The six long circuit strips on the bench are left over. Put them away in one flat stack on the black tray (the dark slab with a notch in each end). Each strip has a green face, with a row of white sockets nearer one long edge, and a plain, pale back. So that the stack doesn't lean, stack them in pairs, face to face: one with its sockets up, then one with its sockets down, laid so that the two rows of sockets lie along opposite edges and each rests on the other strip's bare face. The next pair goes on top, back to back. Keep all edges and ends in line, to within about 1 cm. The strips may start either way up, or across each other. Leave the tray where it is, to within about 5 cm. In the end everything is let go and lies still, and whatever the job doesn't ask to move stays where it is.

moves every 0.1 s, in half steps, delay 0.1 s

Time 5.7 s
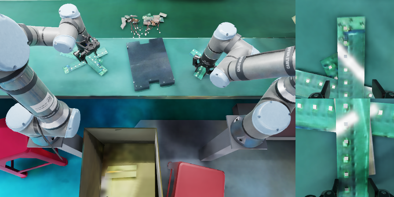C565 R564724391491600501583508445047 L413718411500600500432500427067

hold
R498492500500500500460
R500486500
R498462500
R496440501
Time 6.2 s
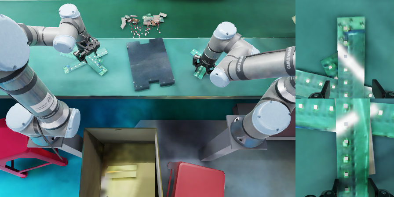C565 R563723391491600501583508445047 L413718411500600500432500427067

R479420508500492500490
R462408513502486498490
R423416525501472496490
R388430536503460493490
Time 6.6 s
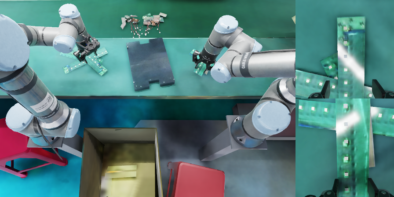C565 R562717392491600501584508446047 L413718411500600500432500427067

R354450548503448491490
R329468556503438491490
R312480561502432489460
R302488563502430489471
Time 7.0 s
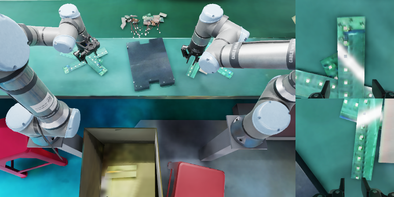C565 R545708398494600500594506465022 L413718411500600500432500427067

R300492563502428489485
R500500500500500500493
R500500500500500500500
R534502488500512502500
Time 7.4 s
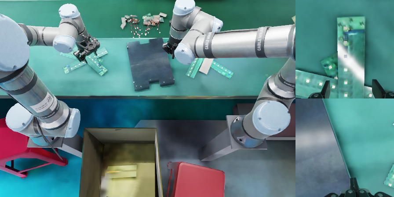C565 R527706404497600500599503487000 L413718411500600500432500427067

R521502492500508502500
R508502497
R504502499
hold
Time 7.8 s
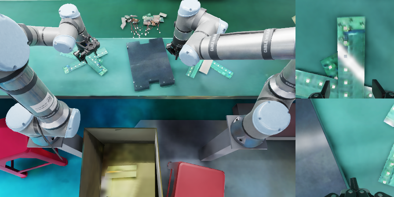C565 R530706403496600500599504483000 L413718411500600500432500427067

hold
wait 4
R508500501500502500540 L504502497
R514500502500502500540 L505504495
R543504505500508502540 L512510488
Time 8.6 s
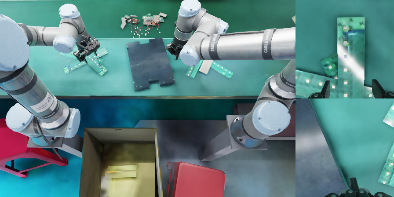C565 R531707403496600500598504483000 L413718411500600500432500427067

R570508508498514502540 L517516481
R608512514499522504540 L517524481502502500500
R639516517499530506539 L515530481
R662520519499534508527 L510530486
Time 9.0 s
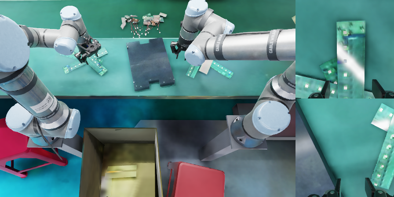C565 R538707404495600500597505477040 L415720409500600500432500427067

R674522521499536508527 L507530491
R672532519499532508515 L505526495
R664540518499528506500 L504522497
R637548515499520504500 L502516498
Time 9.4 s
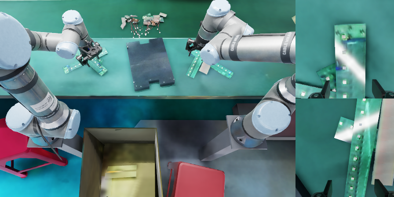C565 R558710406492600501593508464067 L416723408500600501432501427067

R614552513500514502500 L502512498
R581544508500508502500 L502508498
R556538505 L502506500
R533524502 L502504500
